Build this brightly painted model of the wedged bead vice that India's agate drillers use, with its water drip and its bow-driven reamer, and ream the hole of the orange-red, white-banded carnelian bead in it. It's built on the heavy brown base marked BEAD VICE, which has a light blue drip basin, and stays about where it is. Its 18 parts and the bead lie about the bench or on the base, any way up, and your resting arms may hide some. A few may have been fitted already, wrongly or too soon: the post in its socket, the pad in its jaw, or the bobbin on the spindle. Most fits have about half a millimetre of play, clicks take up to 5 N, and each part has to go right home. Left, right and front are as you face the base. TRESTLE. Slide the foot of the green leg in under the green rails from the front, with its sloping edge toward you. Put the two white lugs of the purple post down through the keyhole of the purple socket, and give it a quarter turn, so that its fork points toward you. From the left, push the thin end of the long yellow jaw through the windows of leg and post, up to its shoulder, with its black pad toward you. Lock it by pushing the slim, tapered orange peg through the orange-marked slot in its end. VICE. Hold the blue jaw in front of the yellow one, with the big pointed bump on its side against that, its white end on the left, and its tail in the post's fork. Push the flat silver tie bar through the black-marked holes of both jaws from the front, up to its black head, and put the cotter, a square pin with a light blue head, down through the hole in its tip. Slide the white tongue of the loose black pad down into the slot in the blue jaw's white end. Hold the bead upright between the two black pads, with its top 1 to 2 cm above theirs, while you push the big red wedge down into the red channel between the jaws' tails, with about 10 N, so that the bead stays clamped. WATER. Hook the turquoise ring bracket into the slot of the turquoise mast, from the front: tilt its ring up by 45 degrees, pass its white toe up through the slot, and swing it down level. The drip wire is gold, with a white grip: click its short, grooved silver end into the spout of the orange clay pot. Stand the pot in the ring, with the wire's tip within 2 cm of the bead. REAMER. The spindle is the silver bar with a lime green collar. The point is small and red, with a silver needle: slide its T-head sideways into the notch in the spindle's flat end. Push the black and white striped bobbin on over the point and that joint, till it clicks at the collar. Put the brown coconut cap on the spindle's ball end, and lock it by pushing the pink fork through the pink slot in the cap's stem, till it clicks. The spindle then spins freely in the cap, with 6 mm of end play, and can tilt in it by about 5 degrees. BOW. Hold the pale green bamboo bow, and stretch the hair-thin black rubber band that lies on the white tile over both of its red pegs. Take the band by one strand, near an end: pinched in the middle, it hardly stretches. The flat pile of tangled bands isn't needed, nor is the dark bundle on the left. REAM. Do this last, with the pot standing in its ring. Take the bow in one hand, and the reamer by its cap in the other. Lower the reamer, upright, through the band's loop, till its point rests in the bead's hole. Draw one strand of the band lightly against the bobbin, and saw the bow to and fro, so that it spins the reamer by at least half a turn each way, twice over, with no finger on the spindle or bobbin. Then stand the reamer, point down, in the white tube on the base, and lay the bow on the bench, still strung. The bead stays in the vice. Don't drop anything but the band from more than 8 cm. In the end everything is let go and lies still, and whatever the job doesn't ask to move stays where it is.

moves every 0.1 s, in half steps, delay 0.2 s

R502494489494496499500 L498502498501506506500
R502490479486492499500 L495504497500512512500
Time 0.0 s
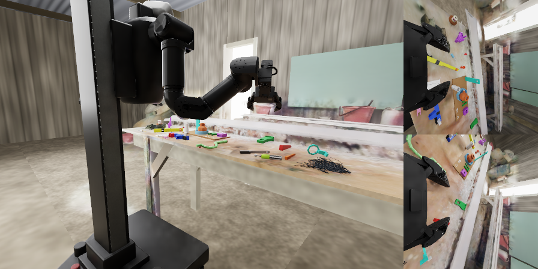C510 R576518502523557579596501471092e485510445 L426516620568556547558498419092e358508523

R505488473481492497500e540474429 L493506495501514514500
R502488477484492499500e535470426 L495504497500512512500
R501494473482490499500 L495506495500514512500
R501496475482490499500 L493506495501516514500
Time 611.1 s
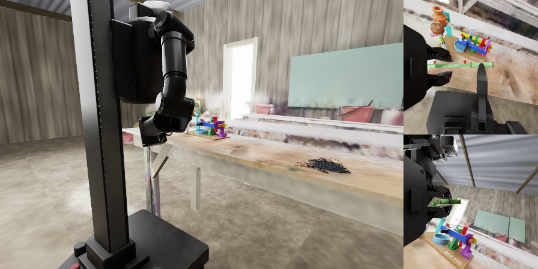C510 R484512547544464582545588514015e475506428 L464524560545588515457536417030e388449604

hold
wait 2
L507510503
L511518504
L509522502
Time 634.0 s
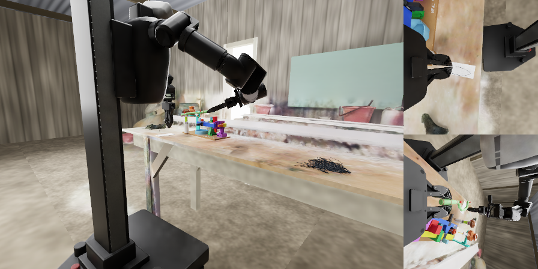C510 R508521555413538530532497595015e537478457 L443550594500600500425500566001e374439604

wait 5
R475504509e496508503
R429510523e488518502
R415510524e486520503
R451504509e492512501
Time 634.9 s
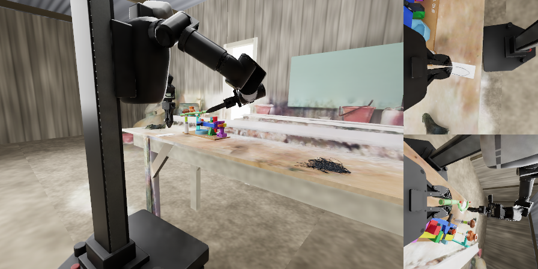C510 R504521557413539531532497595015e537478457 L443550594500600500425500566001e374438604

R488502500
hold
hold
hold
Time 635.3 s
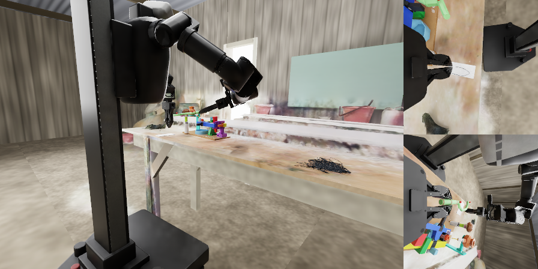C510 R495522559412538530531497595015e535481457 L443550594500600500425500566001e374438604

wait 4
L513458492498506498500e498484500
L537364471495522497500e498452498
L551288456499538492500e493426495
L542316466504536489500e493436493
L520412486503518493500e495468495
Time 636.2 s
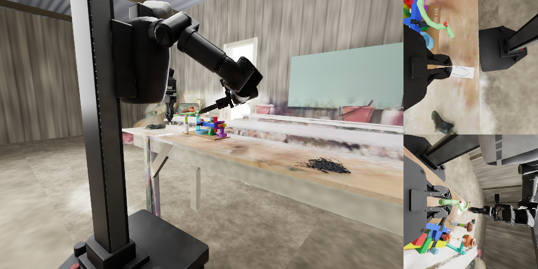C510 R496522559413538530532497595016e535481457 L446533590499600498432501573001e374433604

L503482495
hold
L497502496
L497502496
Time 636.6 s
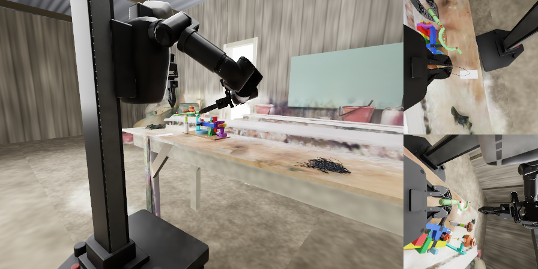C510 R496522559413538530532497595015e535481457 L450516587503600499441503581001e375426604

L497502496
L497502496
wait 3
L512498490502514498500e514502501
L545492459505544495500e556506506
L585486423508574490500e605512507
L602482393508590486500e628522500
L589482390504582487500e618530490
L562486419500554490500e581524489
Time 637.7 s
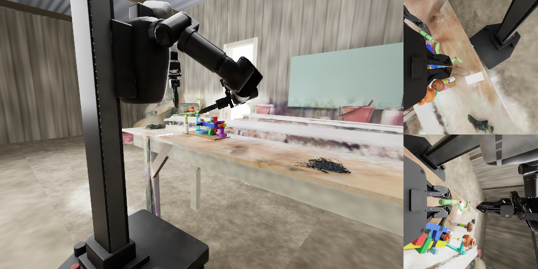C510 R496522559413538530532497595015e535481457 L460515576507600501476500597001e386428604

L530492464499520494500e533512494
L511496494
L504498501
L504498501
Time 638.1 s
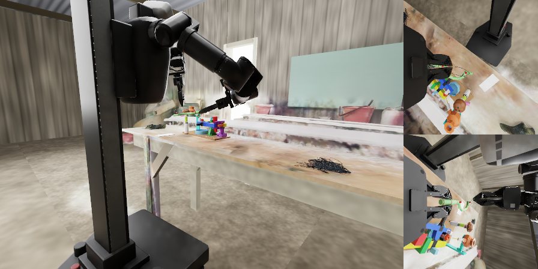C510 R496522559413538530532497595015e535481457 L470513563512599499508500600001e401432603

L504498501
L504498501
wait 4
L500504502
L500508502
L500510502
L501510504
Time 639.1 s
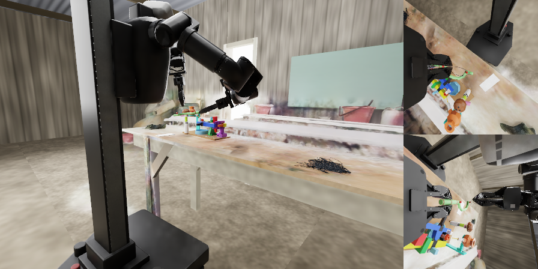C510 R496522559413538530532497595015e535481457 L471513563513599499507500600001e401432603

L500514502
L500518500
L502518498
L502518498
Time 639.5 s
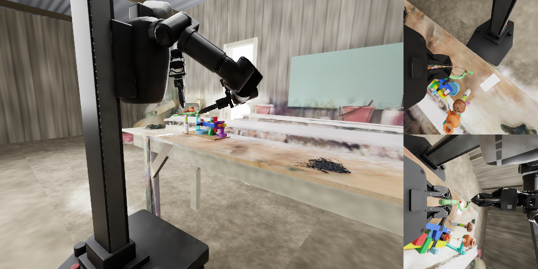C510 R496522559413538530532497595015e535481457 L471515564513599499507500600001e401434603

L502520498
L502520498
L502520498
L502520500
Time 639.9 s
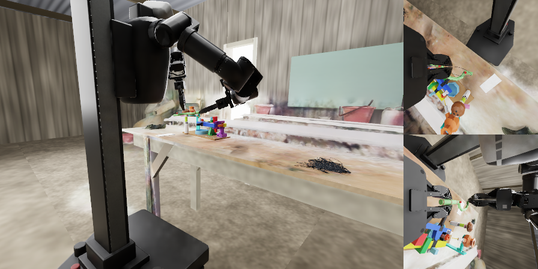C510 R496522559413538530532497595015e535481457 L472519564513599499507500600001e402436603

L507512497
L511502494
L515498493
L515498495
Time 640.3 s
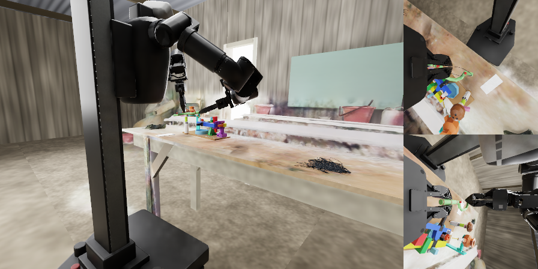C510 R496522559413538530532497595015e535481457 L473522563513599499507500600001e403438603

L509492496
L504488497
L504488499
L504488499
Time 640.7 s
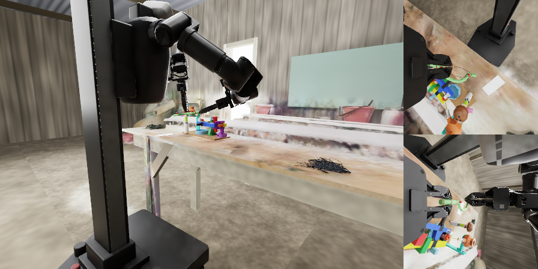C510 R496522559413538530532497595015e535481457 L475521562513599499507500600001e406438602

L507490497
L509494496
L507496497
L504498499
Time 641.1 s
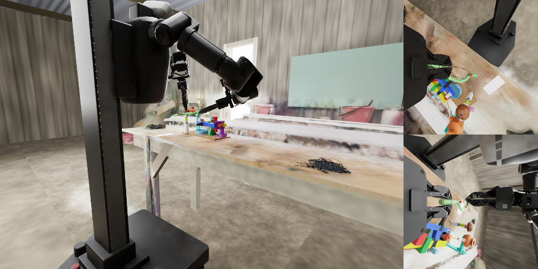C510 R496522559413538530532497595015e535481457 L476519562513599499507500600001e407436602

hold
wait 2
L507498497
L515498495
L519498492
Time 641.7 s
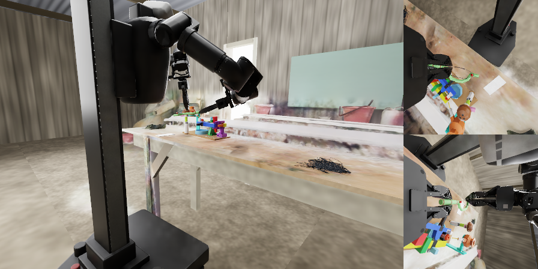C510 R496522559413538530532497595015e535481457 L478518561513599499507500600001e408436601

L519498492
L519496492
L519496492
L513502493
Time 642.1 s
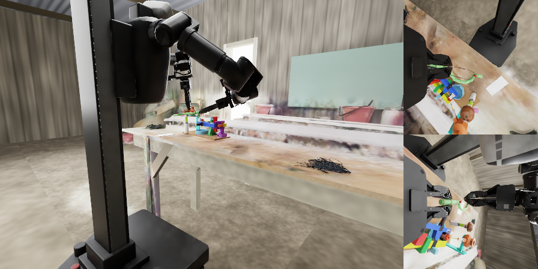C510 R496522559413538530532497595015e535481457 L481518560512599499507500600001e412435600

L507508495
L504514497
L502514498
L502510498
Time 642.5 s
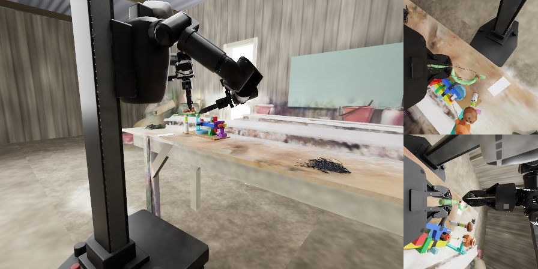C510 R496522559413538530532497595015e535481457 L483519559513599500508500600001e414436599

L500508498
L500510500
L494508503
L491504504
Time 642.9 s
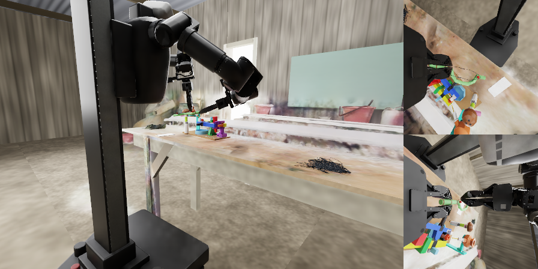C510 R496522559413538530532497595015e535481457 L483521559513599499508500600001e414437599

L489504506
L494504503
L496502503
hold
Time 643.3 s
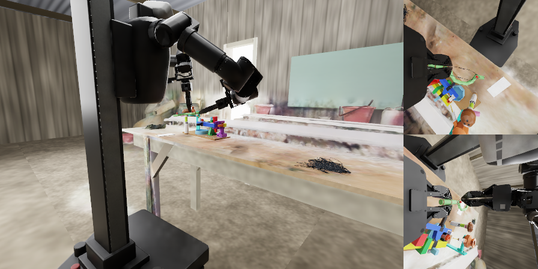C510 R496523559413538530532498595015e535481457 L482521560513599499507500600001e413437599

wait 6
L498502500500500500514
L500502500500500500509
L500500498500500500505
R502506498
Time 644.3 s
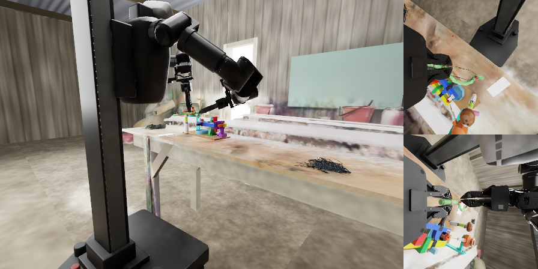C510 R496522559412538530531497595015e535481457 L482522560513599499507500600006e412438600

R502506498
R502506498
R502506500
R500504500
hold
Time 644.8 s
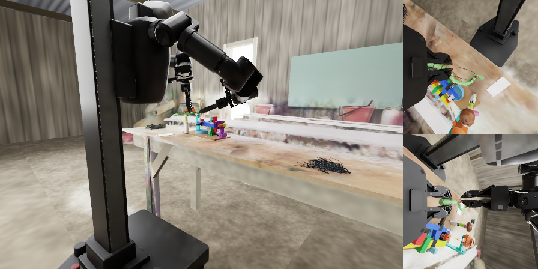C510 R496522559413538530531497595015e535481457 L482522560513599499507500600008e412438600

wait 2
L498480500
L496460501
L496450503
L498450509
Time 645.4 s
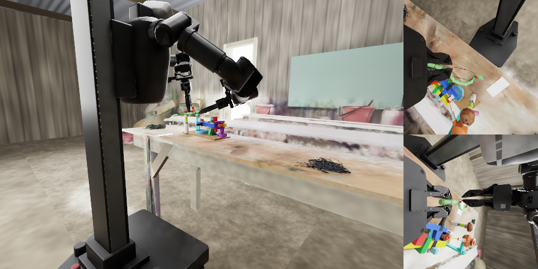C510 R496522559413538530532497595015e535481457 L481519559512599499507500600008e412436600

L499470506
L499488506
L499500504
L499500506
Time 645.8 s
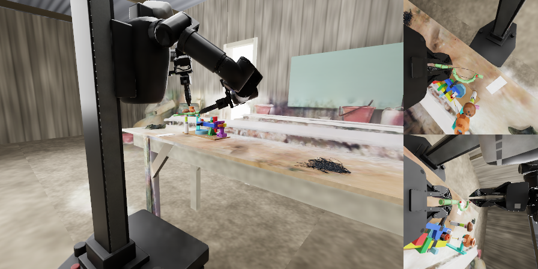C510 R496522559413538530532497595015e535481457 L481512559513599499507500600008e411431600

L501500506
L501500506
hold
hold
hold
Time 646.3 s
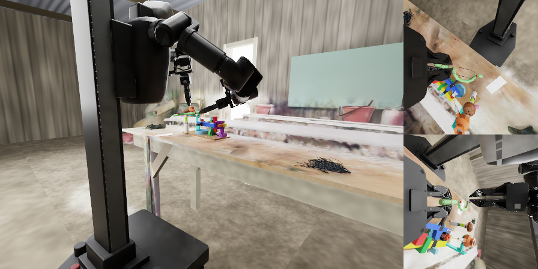C510 R496522559413538530532497595015e535481457 L481512560513599499507500600008e411431600

hold
L493504530503488493540
L488510557504476487540
L487508541500482492540
L487508539502480491539
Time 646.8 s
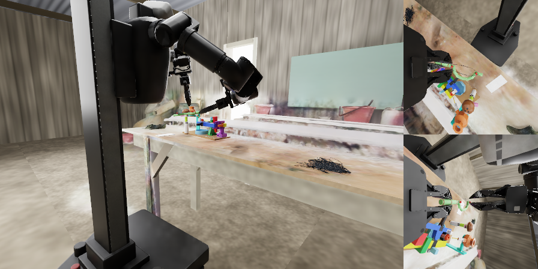C510 R496522559413538530532497595015e535481457 L480512564516599502502498600027e407432601

L490510557503474485528
L487510541502482491516
L487508537500482492506
L488510553503474485500
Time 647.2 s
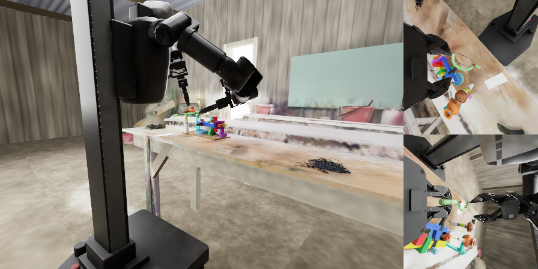C510 R496522559413538530532497595015e535481457 L478514575523597507486496599072e395435604

L488508543502480489500
L487508537500482492500
L490508555503474485500
L489510541502482489500
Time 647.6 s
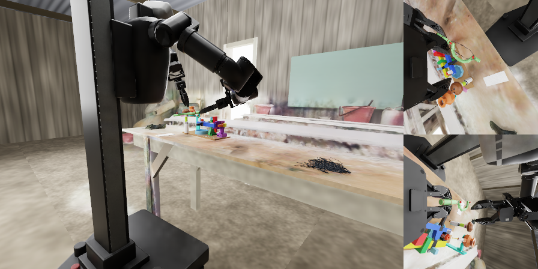C510 R496522559413538530532497595015e535481457 L476516584529595513471496596075e385438605

L487510531500484492500
L493506540502480489500
L487510541502480491500
L493506520501490494500
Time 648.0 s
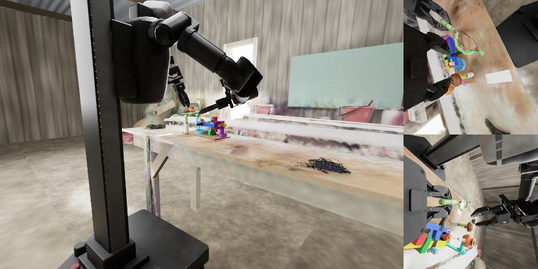C510 R496522559413538530532497595015e535481457 L474517593535592520457497590075e376441605

L495504515499492496500
L495502519501490494500
L496504521501490494500
L497504515499492496500
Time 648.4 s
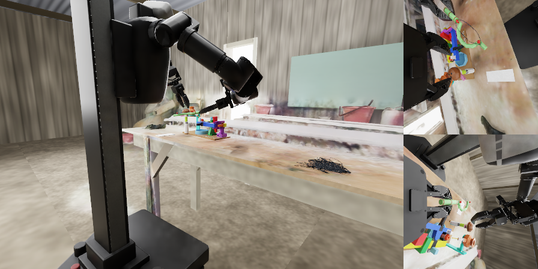C510 R496522559413538530532497595015e535481457 L473518599537590524449498586075e371443604

L498502513502494498500
L498502513502496498500
L498502509500496498500
L498502509499494496500
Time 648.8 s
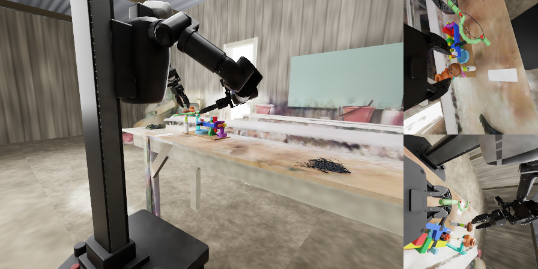C510 R496522559413538530532497595015e535481457 L472519603538589527445499583075e369443603

L498502511499494496500
L497502507
hold
hold
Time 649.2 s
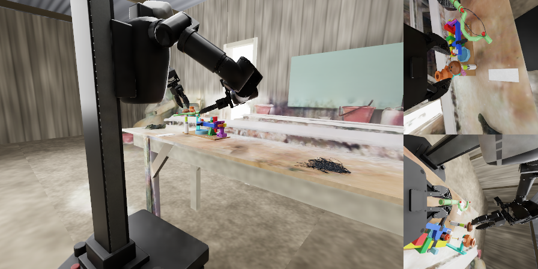C510 R496522559413538530532497595015e535481457 L472519605539588528442500582075e367444603

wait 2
R522512476501492494490e506492497
R564534427500480480490e514478487
R582542416497480474490e517472483
R549522456497492484490e510484490
